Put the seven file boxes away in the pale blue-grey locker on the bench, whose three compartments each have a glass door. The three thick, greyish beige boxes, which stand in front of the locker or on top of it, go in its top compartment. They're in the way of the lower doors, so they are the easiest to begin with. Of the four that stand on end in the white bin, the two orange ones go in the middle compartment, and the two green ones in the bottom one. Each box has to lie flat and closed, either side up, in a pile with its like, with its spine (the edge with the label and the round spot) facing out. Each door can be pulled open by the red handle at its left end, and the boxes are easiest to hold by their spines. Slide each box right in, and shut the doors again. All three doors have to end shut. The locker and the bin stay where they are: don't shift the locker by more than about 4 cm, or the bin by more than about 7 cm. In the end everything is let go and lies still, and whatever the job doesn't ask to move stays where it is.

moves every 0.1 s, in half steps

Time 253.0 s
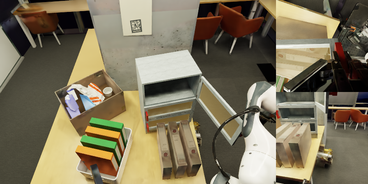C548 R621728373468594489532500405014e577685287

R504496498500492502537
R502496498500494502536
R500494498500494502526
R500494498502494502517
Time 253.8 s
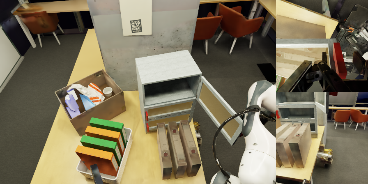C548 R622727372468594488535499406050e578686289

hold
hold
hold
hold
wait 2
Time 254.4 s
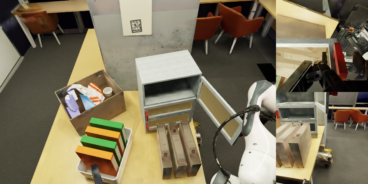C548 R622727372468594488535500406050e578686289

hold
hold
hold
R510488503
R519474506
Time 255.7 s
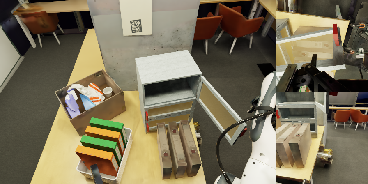C548 R621695372477597510504511401081e578683283

R334470486502578482500
R324526491494580481500
R337592501484580482500
R358640509476580481500
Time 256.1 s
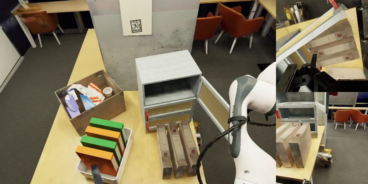C548 R596691375490598515466511407081e562672267

R391668521470580478500
R416670530471580476500
R433668538469578474500
R444664546469578474500
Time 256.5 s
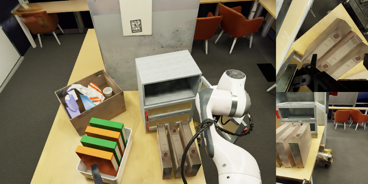C548 R581716379501600498432499426081e557672268

R451662555469576474500
R456664561467574474500
R462664564467570474500
R466660564467566476500
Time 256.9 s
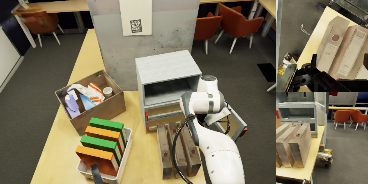C548 R573742386504597478410494457081e557678283

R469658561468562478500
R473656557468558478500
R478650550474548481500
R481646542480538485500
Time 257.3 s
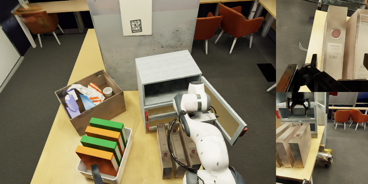C548 R569767393503592461401497484081e557691301

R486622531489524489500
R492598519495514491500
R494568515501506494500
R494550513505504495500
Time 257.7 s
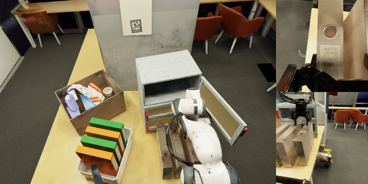C548 R568784395502590456400498491081e557699309

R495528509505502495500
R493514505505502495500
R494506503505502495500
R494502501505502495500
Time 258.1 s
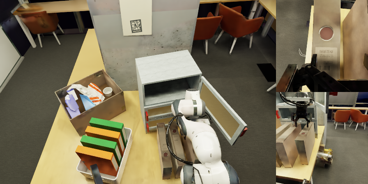C548 R568786396502590456400498492081e557700310

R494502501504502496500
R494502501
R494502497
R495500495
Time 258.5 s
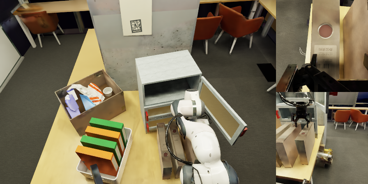C548 R568787397503591458400500492081e556700309

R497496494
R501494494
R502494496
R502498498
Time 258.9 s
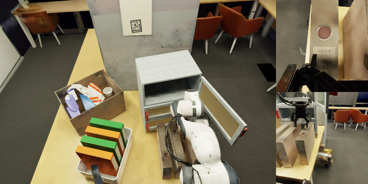C548 R567786396503591458400500493081e556698308

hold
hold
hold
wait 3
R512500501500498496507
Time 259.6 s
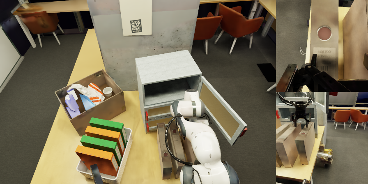C548 R567786396503591458400500493082e556698308

R524500499501500492507
R531500496501500490505
R535500494499500488500
R527498493499498490500
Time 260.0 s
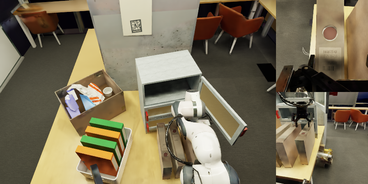C548 R570787396505591458400502493088e556698308

R517496494499498492500
R511496495501498494500
R508496497
R509496495
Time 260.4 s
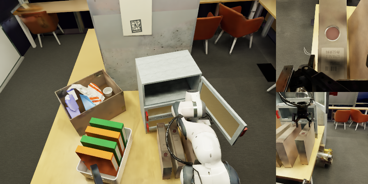C548 R571787396506591459400503493088e556698308

R509496495
R507496495
R502496496
hold
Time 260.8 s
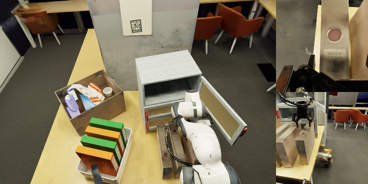C548 R572786395508591459400505492088e556697307

hold
hold
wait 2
R502514502
R502526502
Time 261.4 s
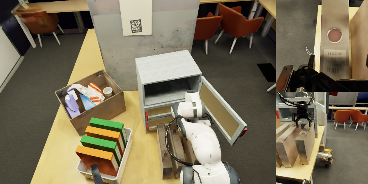C548 R572787395508591459400506492088e556697307

R504544500
R504556500
R504564502
R504568504
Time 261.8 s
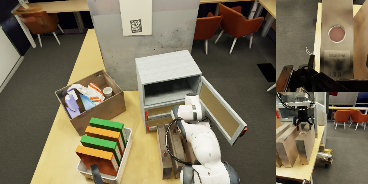C548 R573793394509591459400506492088e556697308

R501550506
R501532506
R501514508500502500482
R501504508500502500482
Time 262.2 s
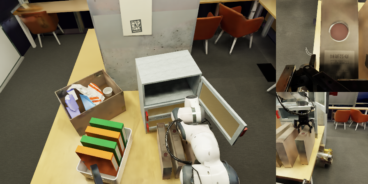C548 R573798394509591459400506492080e556699309

R499504508500502500460
R499506508500500502460
R499494508500500502460
R499482508500500502460
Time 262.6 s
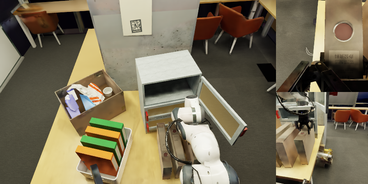C548 R573798394509591459400506492057e556698308

R497452506500500500460
R498424504502498498460
R492386485510492487490
R488358464517484474490
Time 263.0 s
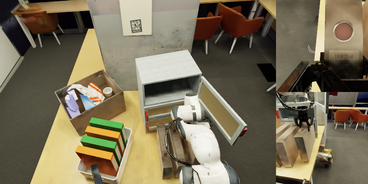C548 R573793396511592461401508492057e556697307

R479354437529476463490
R471366418537470456490
R467392401544464455490
R471416392546462455490
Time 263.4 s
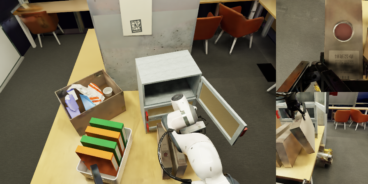C548 R570771391539591483409535480057e550680286

R472436392549458458490
R472448396551456460490
R469454406551452464490
R468454416550450466490
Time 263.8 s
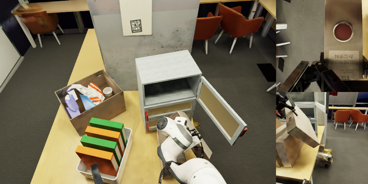C548 R565763380558580516425560473057e551670259

R466454433550446468490
R464454449548444469490
R461452469546442469490
R462450483546442469490
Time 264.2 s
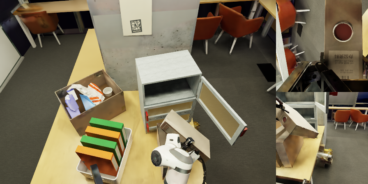C548 R558759375560562551445578470057e553669239

R465446506546444469490
R469442521544444471490
R477436540542446469490
R482432554542448467490
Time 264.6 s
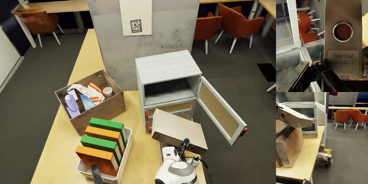C548 R552754378547539579467591474057e554670232

R496428570542454465490
R506426583542458465490
R520432589538468466490
R531434594538476468490
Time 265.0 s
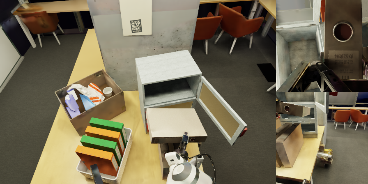C548 R552748386531516594489599487056e554670234

R528442586531484475490
R523450577526490481490
R515458558520494488490
R511462544515498494490
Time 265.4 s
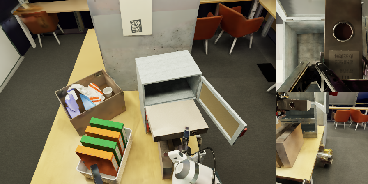C548 R554745393525505597499600495056e554669240

R510464533513500495490
R511462527510502497490
R511462525510502497490
R511462523510502497490
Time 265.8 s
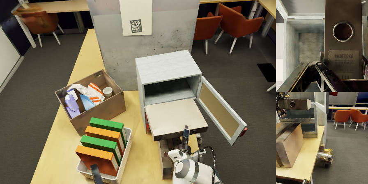C548 R554744394525503597500600496056e554669242

R510470521510502499490
R506482515506502499490
R501494508
hold
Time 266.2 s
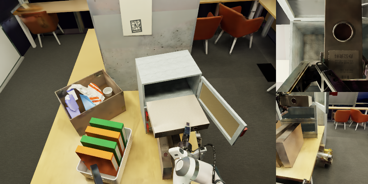C548 R556740397526500597500600500056e553669243

R496502500
hold
hold
R502500496
R502500496
R502500496
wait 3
R505498509502500500490
R510496519504500498490
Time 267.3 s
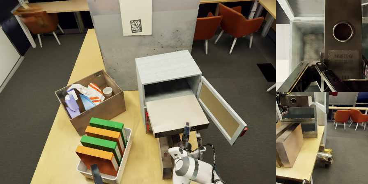C548 R556740397526499597500600500056e553669244

R510496533
R507498545504498498490
R499502560
R494504572
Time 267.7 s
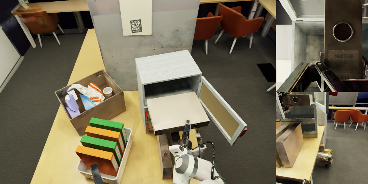C548 R556739401526497597501600503056e553669248

R489506595
R482506615
R479508630
R473512642
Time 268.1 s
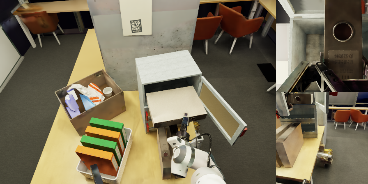C548 R555738414526495596501600505056e552670259

R471516646
R468518647
R471524642494500499490
R472526636492500497490
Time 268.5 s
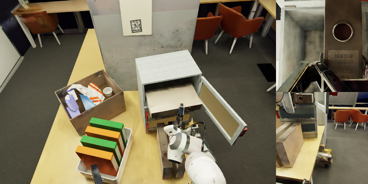C548 R552738432525494597500600506056e550674275

R476532616492502497490
R479534596492502497490
R484530567492502497490
R489522545492500497490
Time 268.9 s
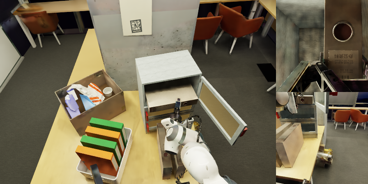C548 R550742444525495597500600506056e549680286

R493514529492500497525
R494508519494500497525
R495506511494500497525
R495510505492500497518
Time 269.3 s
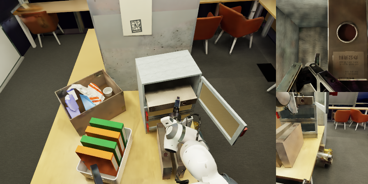C548 R549741447525494597500600506077e549681288

R500516482492500497509
R505520458490500497500
R508522432490500497500
R513518411492500497500
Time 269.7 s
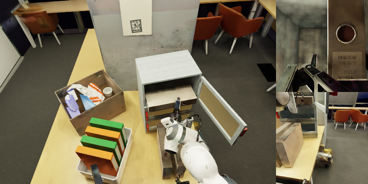C548 R550742444525495597500600505081e549679286

R501514409492500497500
R486512414492500499500
R470512432492500499460
R462514447492500501460
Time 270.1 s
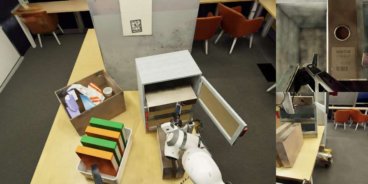C548 R548741435525496597499600504073e549676279

R464516464490502499460
R471516476490502497460
R480518496491502495460
R487518511493502495469
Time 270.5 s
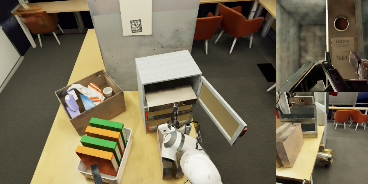C548 R544741433525498597498600503035e549675277

R488518535493502495479
R485520559493502495488
R481524578490502497500
R478532588490502497500
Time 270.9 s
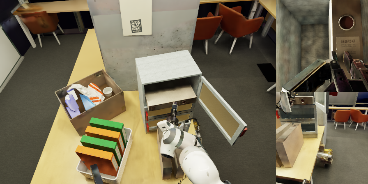C548 R544739439526496597498600504018e548677281

R476534588488500497500
R476536584488500497500
R480534568488498497500
R482532554488498497500
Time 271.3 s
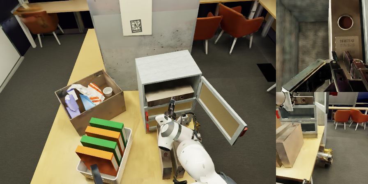C548 R542739448526496596498600504018e547681288

R485532539488498497500
R489530527488500497500
R490530519488500497500
R490530513488500497500
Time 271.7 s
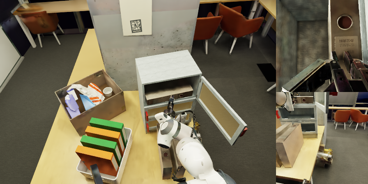C548 R541740452526496596498600504018e547683291

R491530509489498495500
R491530507489498495500
R491530507489498495500
R493524507492500497500
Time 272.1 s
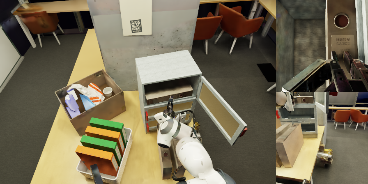C548 R541742452526499597500600501018e547684292

R497516506
R498508504
hold
hold
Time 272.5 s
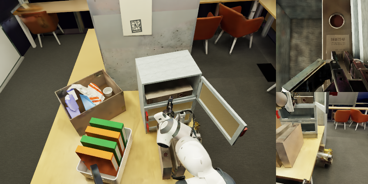C548 R540744453526500597500600500018e547684293

hold
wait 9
R502498496
R508498467
R513498437
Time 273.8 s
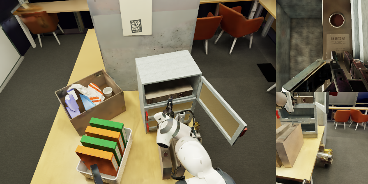C548 R540744452526501597500600499018e547684292

R521504390493512507540
R528506352488524515540
R526508346479540524540
R522508352471550527540
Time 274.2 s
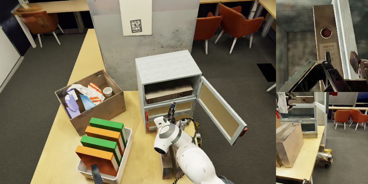C548 R543746440535509593492599493039e547679284

R515512375464556528540
R514516395460556530533
R514522415458556529524
R515526427456554531514
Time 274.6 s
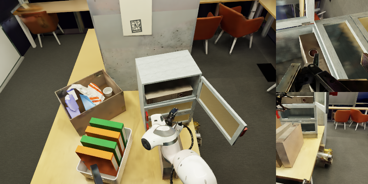C548 R544748422558538572466592478078e546674275

R511524439454552533505
R510522449452550535500
R507522455451548537500
R505526460449546538500
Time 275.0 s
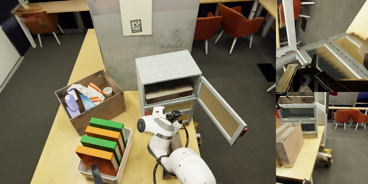C548 R546751412562565543441575470081e545675276

R502530464449544540500
R504532468449544542500
R506534470446544544500
R506536470446542546500
